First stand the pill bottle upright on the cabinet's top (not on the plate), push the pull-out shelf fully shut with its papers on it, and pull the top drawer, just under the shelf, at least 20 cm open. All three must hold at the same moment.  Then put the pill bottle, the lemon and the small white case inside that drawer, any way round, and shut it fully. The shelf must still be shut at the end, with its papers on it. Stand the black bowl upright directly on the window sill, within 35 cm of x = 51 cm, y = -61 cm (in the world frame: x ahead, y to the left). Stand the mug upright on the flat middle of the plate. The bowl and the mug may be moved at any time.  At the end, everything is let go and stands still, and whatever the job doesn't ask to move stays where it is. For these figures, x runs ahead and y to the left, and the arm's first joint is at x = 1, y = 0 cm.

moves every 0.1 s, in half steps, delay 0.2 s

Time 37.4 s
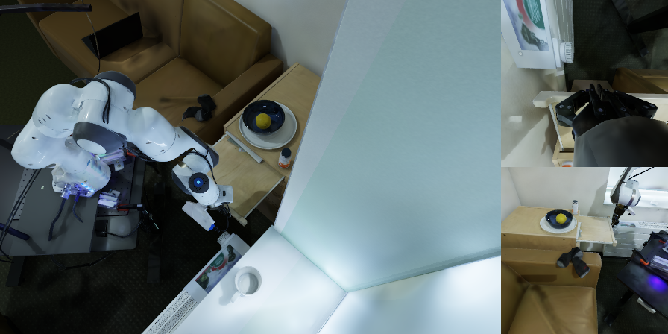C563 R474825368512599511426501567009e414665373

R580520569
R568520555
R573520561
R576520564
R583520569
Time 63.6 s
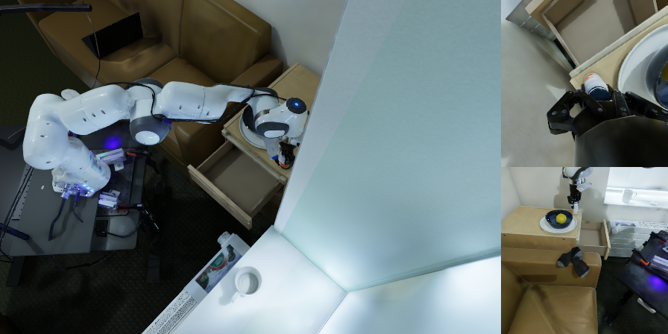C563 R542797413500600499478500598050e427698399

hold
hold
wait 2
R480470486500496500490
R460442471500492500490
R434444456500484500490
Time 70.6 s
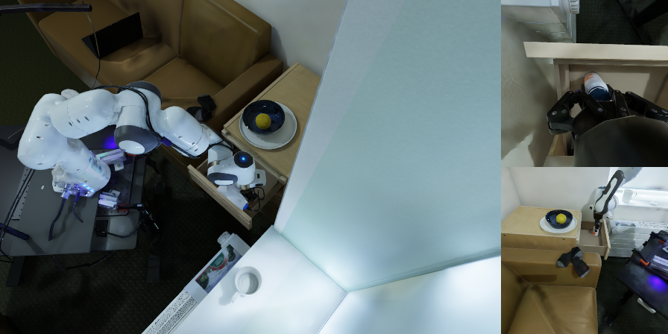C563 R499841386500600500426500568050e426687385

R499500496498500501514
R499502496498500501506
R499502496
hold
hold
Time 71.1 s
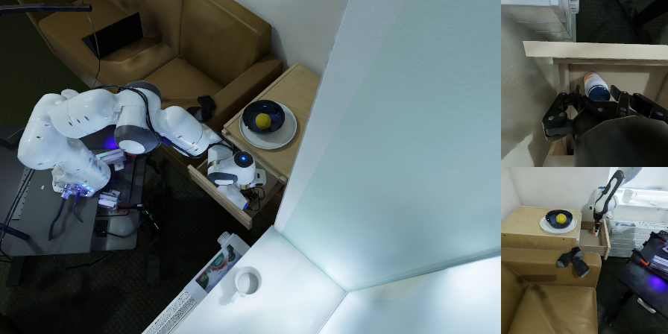C563 R499841386500600500426500568072e426687385

hold
hold
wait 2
R503460500
R503420500
R499378498
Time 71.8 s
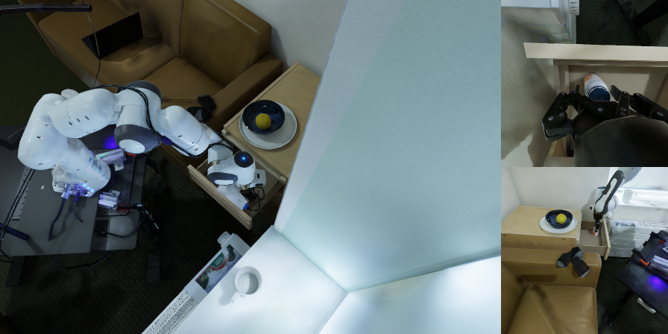C563 R498840386500600499426501568072e425686385

R492350499
R474346475
R460356453
R447396429
R444432416
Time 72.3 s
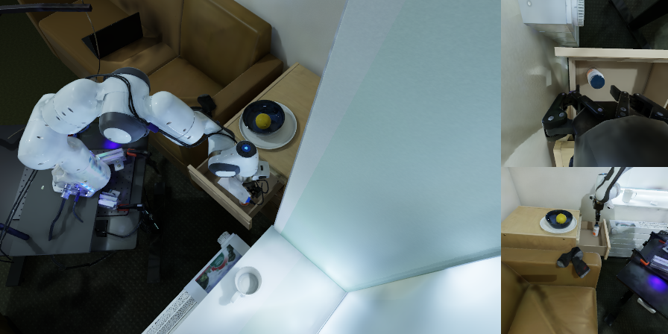C563 R501819384500600498427502568072e420673385

R445458411506498500500
R458480439506498500500
R463484442507496499500
R469482442507496499500
R468476432506496498500
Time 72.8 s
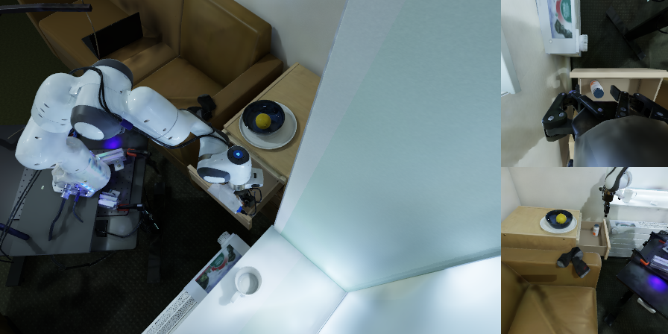C563 R493807368499600497428501569072e412660379

R474480448506496498500
R473478444506496498500
R471476438506496498500
R467474428506496498500
R473478444506496498500
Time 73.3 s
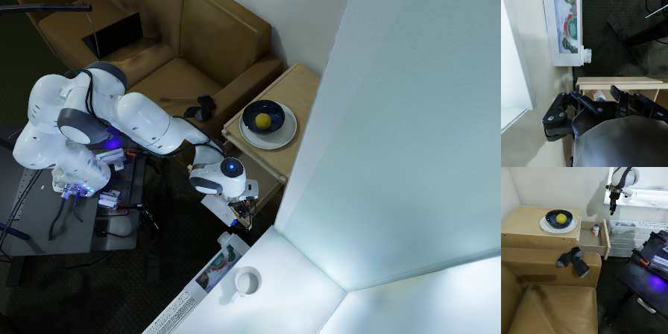C563 R489804356499600497428501569072e408657374

R472478442506496498500
R472476440506496498500
R469474429506496498500
R475480445506496498500
R473478441506496498500
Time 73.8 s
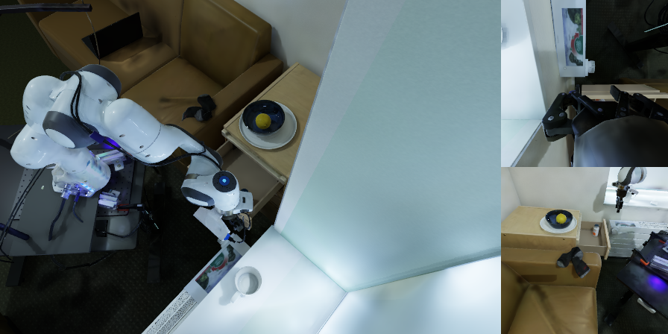C563 R484801343499600497428501569072e405655369

R472478440505496496500
R472476430505496496500
R477480446505496496500
R475478443506496498500
R474478438506496498500
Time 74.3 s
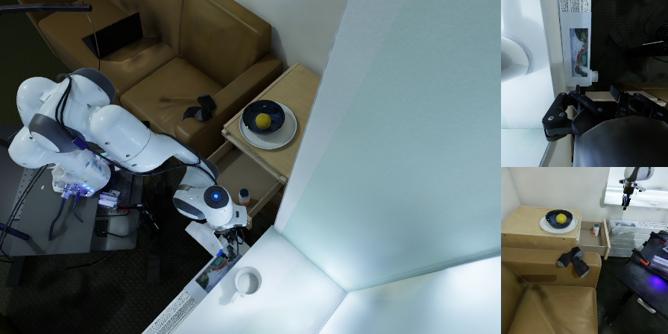C563 R478797329499600497428501569072e401653365

R473476428506494498500
R480480443505496496500
R484478438505496496500
R484478435505496496500
R482476423505496496500
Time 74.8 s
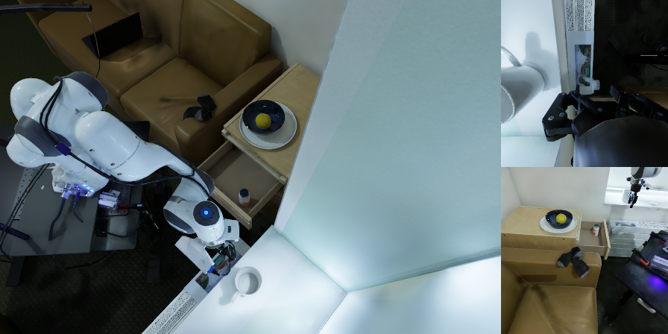C563 R472793317498600498428500569072e397651361

R488482439505496496500
R487480435505496496500
R487480432505494496500
R485478421505494496500
R491482437505496496500
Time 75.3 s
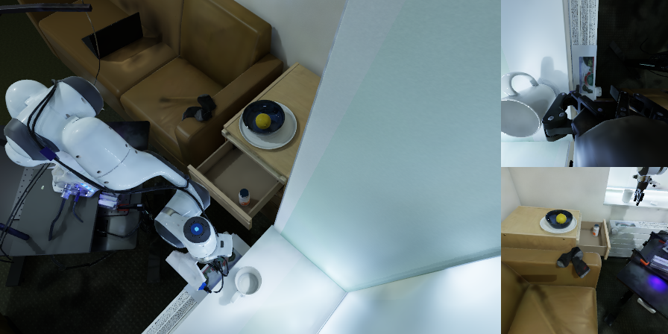C563 R467790304498600498428500570072e394650357

R488482434505496496500
R487482429506496495500
R485480421505494493500
R491486434505496493500
R491488431503496495500
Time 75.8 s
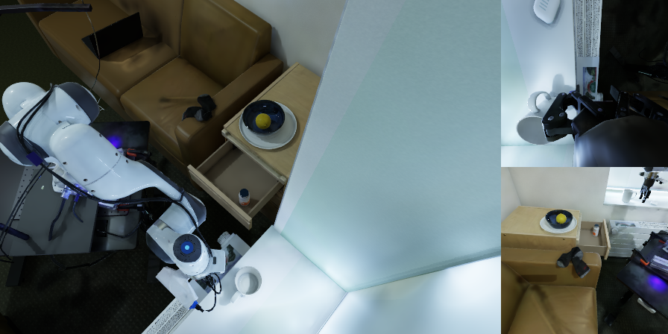C563 R463785291498600498428500569072e391650354

R490488427505496496500
R490488417505494496500
R496494430505494496500
R496500424505496493500
R498502420505496493500
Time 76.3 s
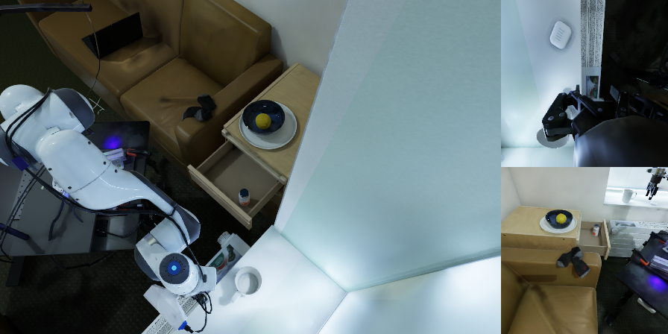C563 R457780278497600498428500569072e389650350

R494502410505496493500
R499504425503494495500
R502506419503494495500
R505510417505494496500
R505510414505496496500
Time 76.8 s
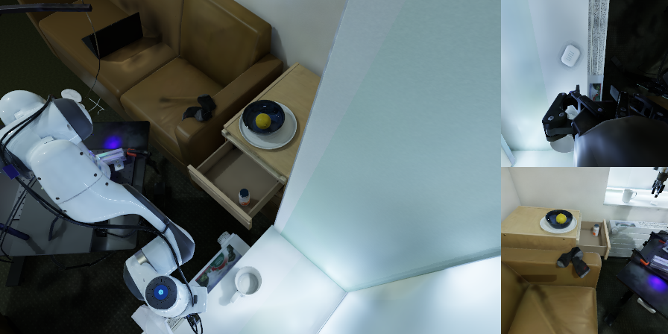C563 R453777265498600498428500570072e387653346

R508512420505496493500
R510516428505496493500
R512518437505494493500
R514518446505494493500
R517518452505494493500
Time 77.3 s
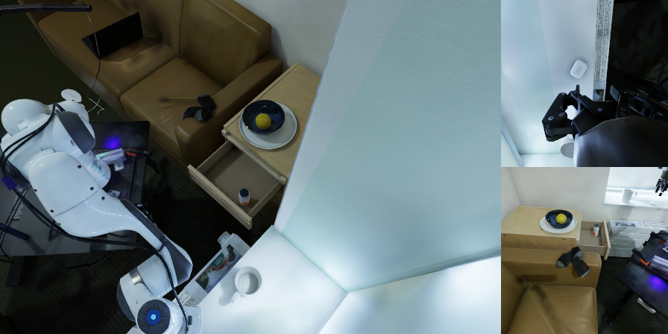C563 R450776253497600498428499570072e388657341

R517518459503496492500
R516518463503496492500
R514518464503496492500
R513518466505494493500
R513516466503494495500
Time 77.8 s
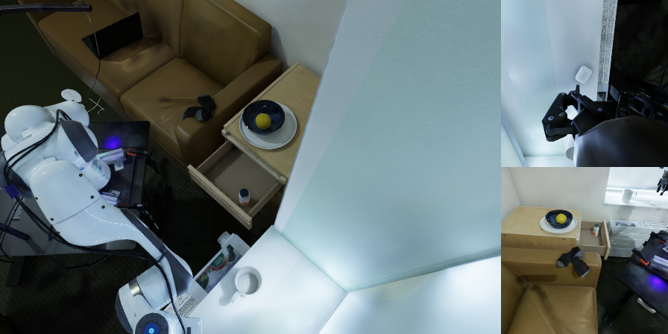C563 R450776247497600498428499570072e389661337

R512516471503496495500
R513518478502496493500
R513518481503496492500
R513518484503496492500
R513516484503496492500
